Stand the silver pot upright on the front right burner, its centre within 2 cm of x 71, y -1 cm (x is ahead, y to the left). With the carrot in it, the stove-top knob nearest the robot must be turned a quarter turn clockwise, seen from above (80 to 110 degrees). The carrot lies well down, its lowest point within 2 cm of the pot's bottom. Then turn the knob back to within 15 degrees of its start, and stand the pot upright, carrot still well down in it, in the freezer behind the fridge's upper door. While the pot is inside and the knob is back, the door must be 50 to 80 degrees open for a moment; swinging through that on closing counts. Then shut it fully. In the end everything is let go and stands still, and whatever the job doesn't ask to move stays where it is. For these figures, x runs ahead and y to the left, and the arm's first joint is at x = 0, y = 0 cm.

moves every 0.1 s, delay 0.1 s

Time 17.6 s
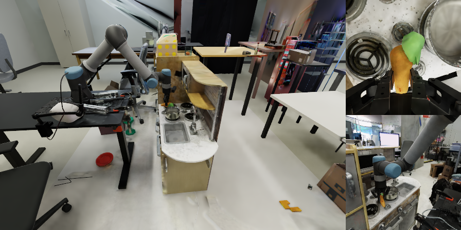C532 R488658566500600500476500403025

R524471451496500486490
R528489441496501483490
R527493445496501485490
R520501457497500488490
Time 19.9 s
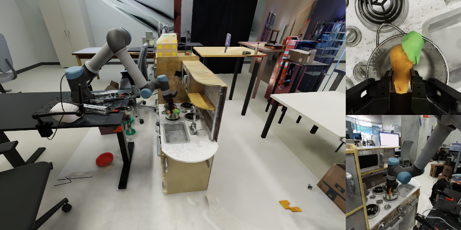C532 R500667539527596493475500403025

hold
hold
R500499500500500500518
R500499500500500500518
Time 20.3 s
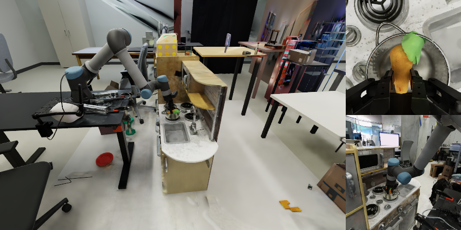C532 R500667539527596493475500403025

R499493501500500500518
R497487501500500500512
R491472504501503501500
R485461507502506501500
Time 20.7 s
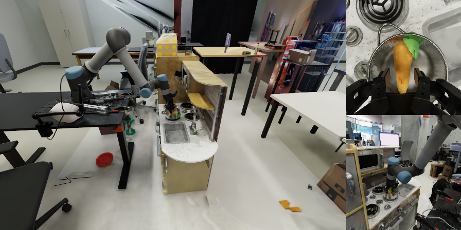C532 R499664540526596493474500403043

R478466519505521505500
R474479528507534508500
R472492534509544511500
R474495534509544511500
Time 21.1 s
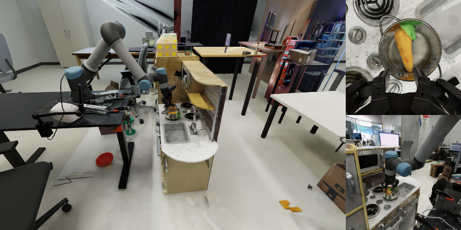C532 R490655548515599493442503419043

R476506532509541510500
R478514531508539509500
R486530520505526506500
R492542511503514504500
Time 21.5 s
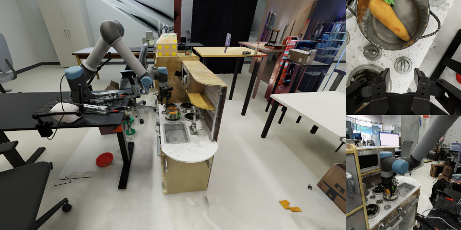C532 R482660559501600499410500456043

R498543503
R499536502
R501523501
R501517500
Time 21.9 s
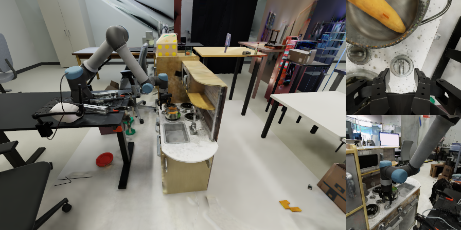C532 R481673559500600500409500458043

R501508500
R500504500
hold
hold
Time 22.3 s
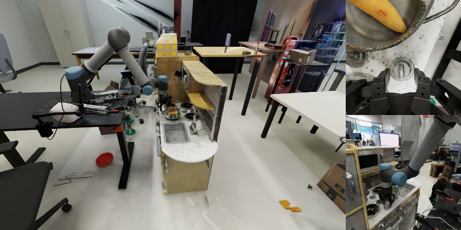C532 R481675559500600500409500458043

R501501500500500500470
R501503501500499500470
R501503501500499500470
R500502500500499500485
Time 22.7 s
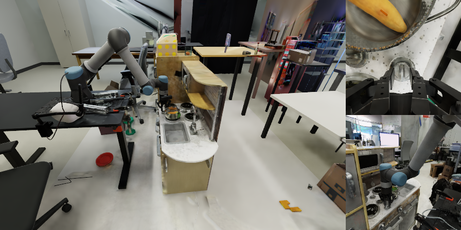C532 R482676560500600500409500458013

hold
hold
R500500500500505500500
R500500500500509500500
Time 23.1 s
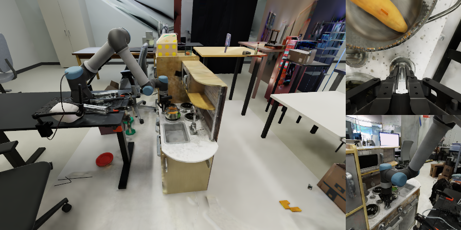C532 R482676560500600500409500459012

R500500500500520500500
R500500500500527500500
R500500500500539500500
R500500500500545500500
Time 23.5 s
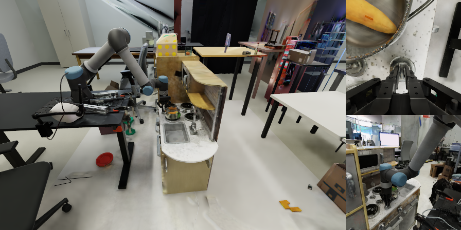C532 R482676560500600500401500489012

R500500500500551500500
R500500500500551500500
R500500500500551500500
R500500500500550500500
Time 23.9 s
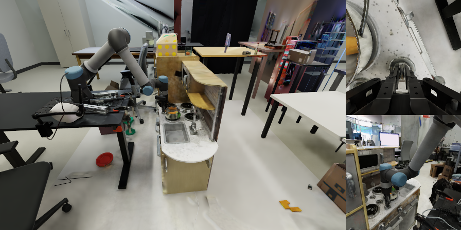C532 R482676560500600500414500551012

R500500500500546500500
R500500500500542500500
R500500500500533500500
R500500500500527500500
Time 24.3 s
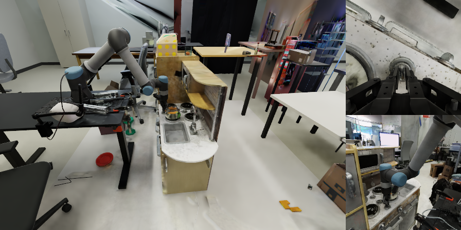C532 R482676560500600500453500588012

R500500500500517500500
R500500500500512500500
R500500500500505500500
hold
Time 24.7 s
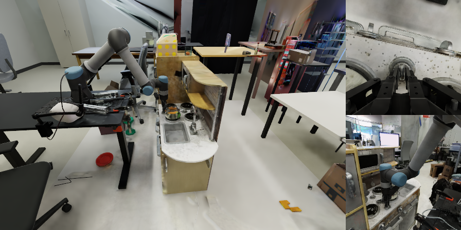C532 R482676560500600500469500595012

hold
hold
R500500500500496500500
R500500500500492500500
R500500500500480500500
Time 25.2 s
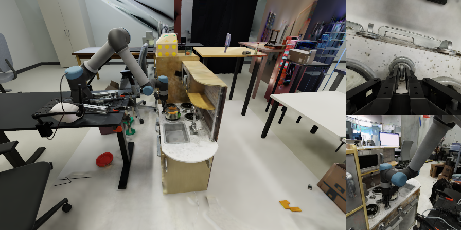C532 R482676560500600500465500594012

R500500500500471500500
R500500500500459500500
R500500500500453500500
R500500500500448500500
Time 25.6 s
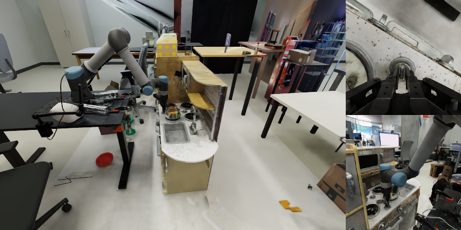C532 R482676560500600500427500569012

R500500500500448500500
R500500500500448500500
R500500500500449500500
R500500500500453500500
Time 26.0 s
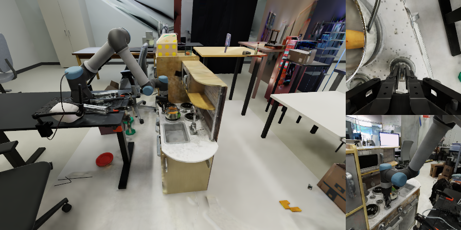C532 R482676560500600500400500510012

R500500500500457500500
R500500500500465500500
R500500500500471500500
R500500500500482500500
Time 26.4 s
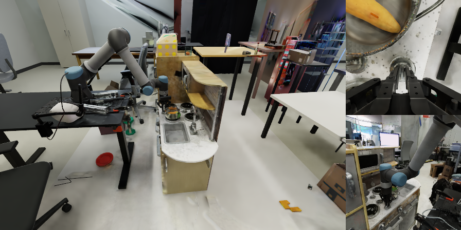C532 R482676560500600500407500463012

R500500500500488500500
R500500500500495500500
hold
hold
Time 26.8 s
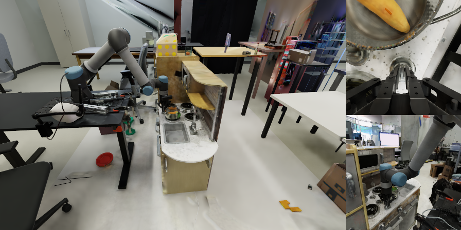C532 R482676560500600500411500454012

hold
R500500500500500500526
R500500500500500500526
R500494500500500500525
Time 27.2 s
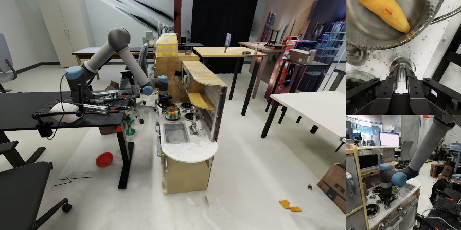C532 R482676560500600500411500453025

R500488500500500500513
R499470501
R498457501500499499500
R491441507498493497500
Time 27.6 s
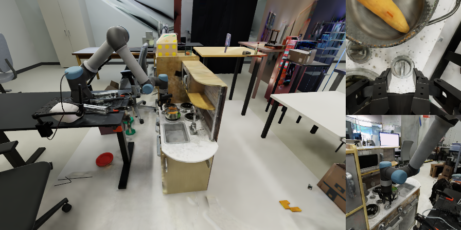C532 R481668560500600500412500453038

R484436513496488495500
R471436523493480491500
R464441528492475488500
R459445532491471487500
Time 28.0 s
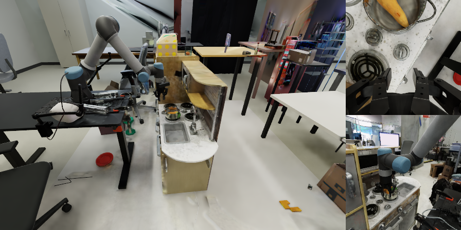C532 R473646567510599494424504435038

R460446532491471487500
R459446533491471487500
R458446533491471486500
R459446535491471486500
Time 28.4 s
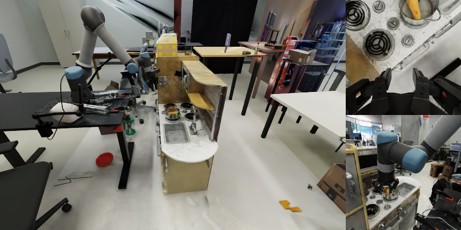C532 R458627578530595490454506411038

R461447536491471487500
R468449544493472489500
R475450549495474491500
R485455554497478494500
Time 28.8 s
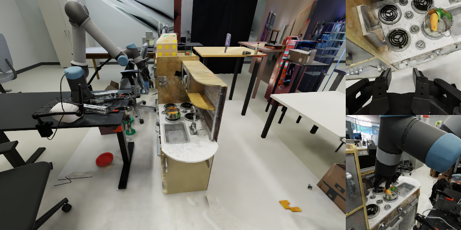C532 R446609594546589496488501401038

R491459554499480496500
R504471547500485498500
R512480539500488498500
R521494522500494499500
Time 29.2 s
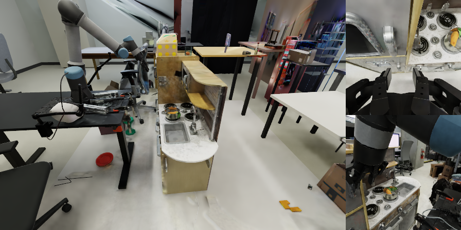C532 R446597611549587504509500400038

R522502512
R524508503
R523508503
R519506502
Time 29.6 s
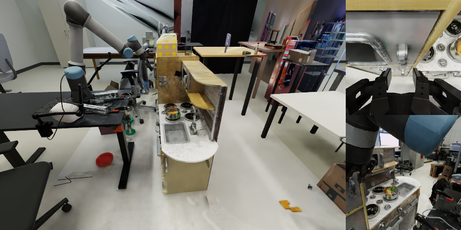C532 R454599614549587506511500401038

R515504502
R508502501
R504501500
hold
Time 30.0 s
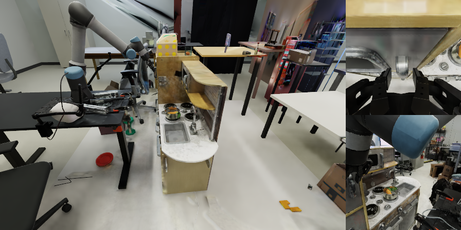C532 R458600615549587506511500401038

hold
R500500499500500500462
R500500499500500500462
R500500499500500500463
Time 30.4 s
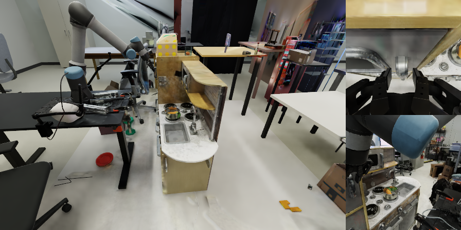C532 R458600615549587506512500401023

R500500499500500500478
R498499499500500500481
R500498499500500500481
R498499499500500500481
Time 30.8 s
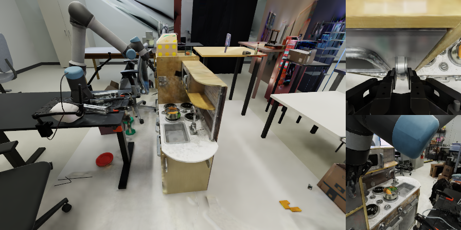C532 R457600615549587506512500401019

hold
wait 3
R495499499500503500490
R491499500500506500490
R483499500500510500490
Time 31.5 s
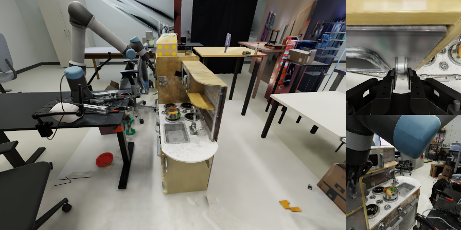C532 R456600615549587505509500400019

R479499501500512499490
R475499503500513500490
R475499504500513500490
R475499505500513500490
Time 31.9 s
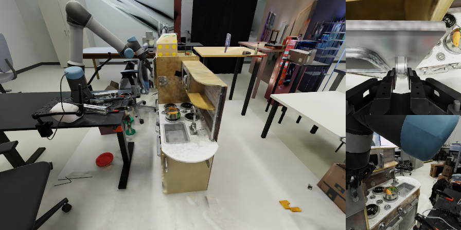C532 R448600616550587497494500400019

R475498505500514500490
R476498507500514500490
R476498508500514500490
R478498508499513499490
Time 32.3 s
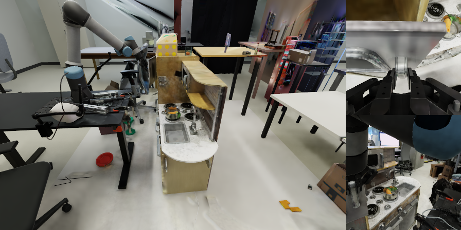C532 R440600618548587489477500403019

R479498508500512500490
R484498507500509500490
R489498505500507500490
R495498502499504499490
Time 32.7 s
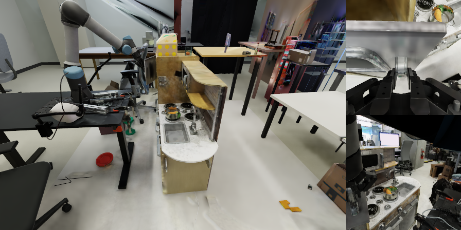C532 R433600621546587483465500406019

R498498500
R500498499
R500498498
R500498498
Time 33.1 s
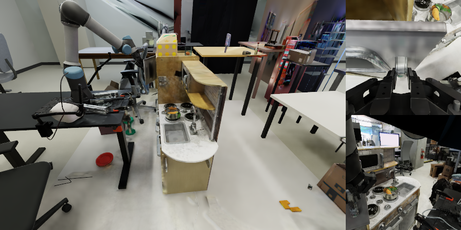C532 R433600622547587482464500407019

R500498498
R500498498
R500498498
R500498499500500500514
R500498499500500500514
R498493499500500500514
R497487500500500500508
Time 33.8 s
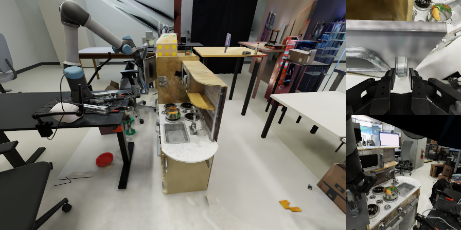C532 R433600621546587482464500407033

R494472503
R492460505
R493445504
R496440501501500501500
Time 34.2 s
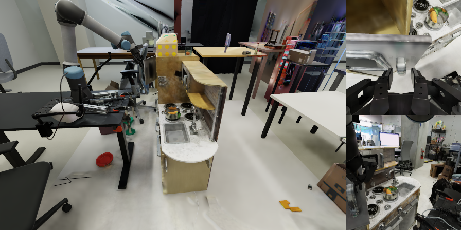C532 R430588622546587482464500407033

R504438498501500502500
R509441496501500503500
R524458489501500503500
R535474484502500503500
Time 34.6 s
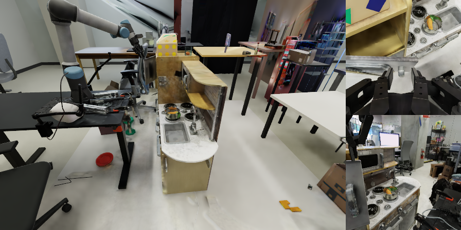C532 R434567621543589483464499407033

R543493480502500503500
R543500481502500503500
R533517486501500503500
R524528491501500503500
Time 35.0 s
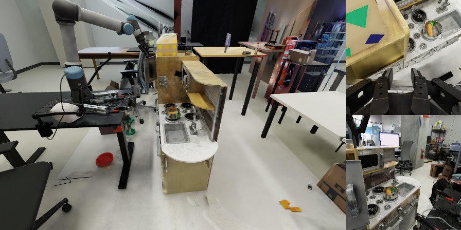C532 R449567613540590484464500407033

R509539497501500503500
R502541499501500503500
R486531505501501503500
R476518509501503503500
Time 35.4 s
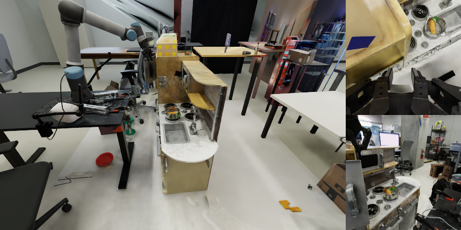C532 R450580613537592485463500407033

R461506515502509503500
R454503518502513503500
R448500525502519503500
R447500530501521503500
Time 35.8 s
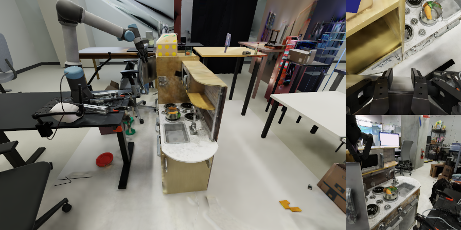C532 R435582619531593482450500413033

R453500534502522503500
R459500534502520502500
R470500531502516502500
R476500527501513501500
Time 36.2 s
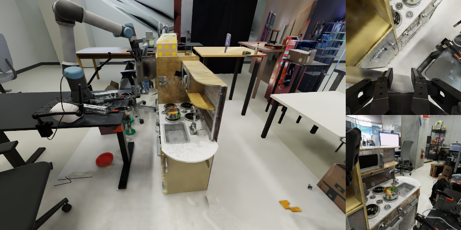C532 R419582631523595477429500429033

R485501519501508501500
R489501514500506501500
R495501507
R498500504
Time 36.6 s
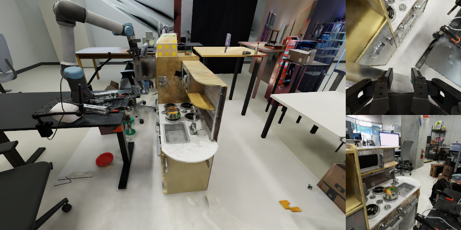C532 R415582636520595475424499436033

hold
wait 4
R503501496500498499500
R507501491500496499500
R519502477499490498500
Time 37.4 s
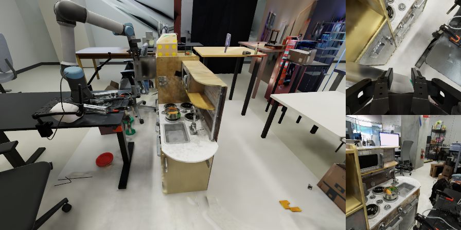C532 R416582635521595476425500434033

R527502466498486498500
R538507452497481496500
R543511446497479495500
R547519443497479493500
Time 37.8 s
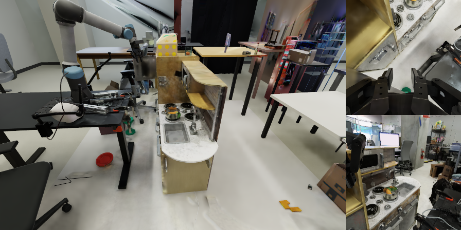C532 R429585621529593479441500420033

R547524445497480493500
R545532448496483491500
R543537450496484491500
R541543453496486490500
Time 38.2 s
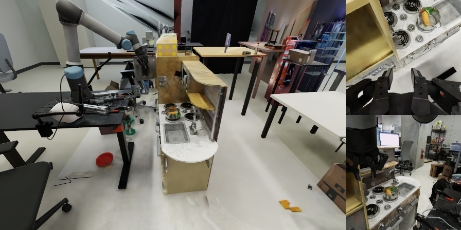C532 R446595602544588483461502408033

R541545454497486490500
R541547455497487490500
R541547455497488491500
R542547456496491492500
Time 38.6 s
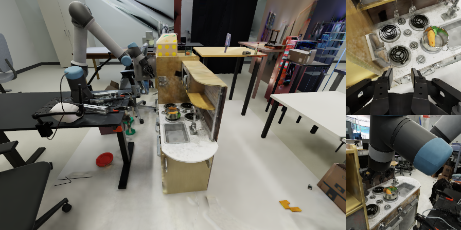C532 R461611586557581489477502403033

R543546457497494493500
R545545458498499495500
R547544459498503496500
R549543460498507498500
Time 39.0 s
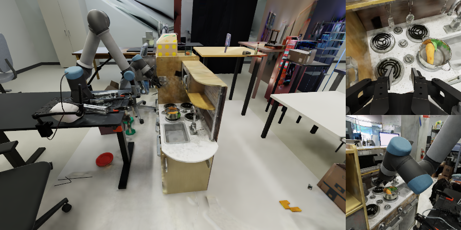C532 R478628571563577488481501402033

R550542461499510498500
R548537465500513500500
R545534468500514500500
R536527475500513501500
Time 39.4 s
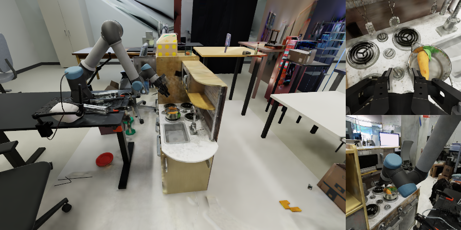C532 R496642558561576479467500406033

R530523478500511501500
R519515486500508501500
R513510489500505500500
R504504495
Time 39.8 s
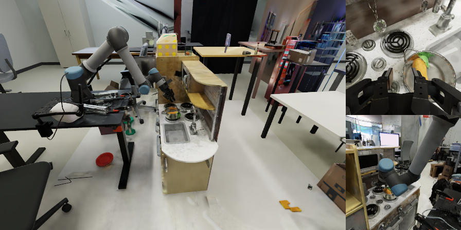C532 R504648553558576472457500410033

R502502497
hold
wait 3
R500503498499500498495
R501506498498500496495
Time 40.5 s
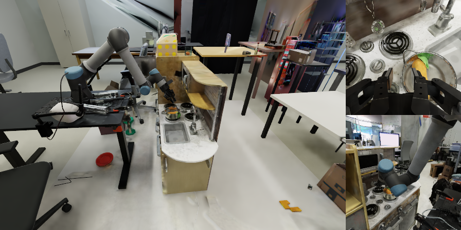C532 R505649552559576472456500410033

R504513496495499490495
R507518496493499486500
R507523495492499485500
R506524496493499487500
